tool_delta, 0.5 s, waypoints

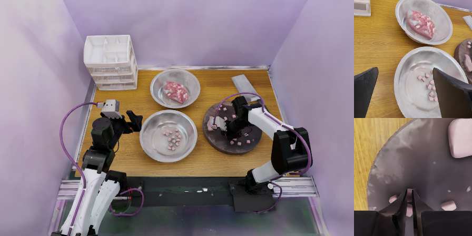R 258 907 406, -42 91 -5, -3 4 100, 7. L -195 717 417, 24 25 94, 94 -30 -16, 86. Camera 965, 0 87 50, 100 0 0

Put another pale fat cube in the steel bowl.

R608503482497503499493 L500500500500500500500
